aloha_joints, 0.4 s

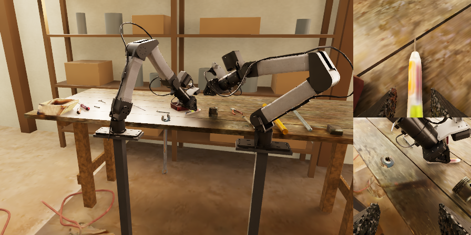R joints 59 42 30 -19 6 3, 162 -77 180, 53 68 -51, 79 -62 0, 59. L joints -34 113 59 8 1 2, 398 34 25, 56 -41 -72, -60 -80 0, 36. Camera -982 -178 435, 93 21 -32, 22 -98 0
[-0.598, 1.967, 1.032, 0.137, 0.016, 0.033, 0.39, 1.033, 0.727, 0.526, -0.332, 0.101, 0.060, 0.62]

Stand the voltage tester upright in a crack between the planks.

[-0.600, 1.972, 0.996, 0.168, 0.016, 0.039, 0.38, 1.033, 0.727, 0.526, -0.331, 0.101, 0.060, 0.63]
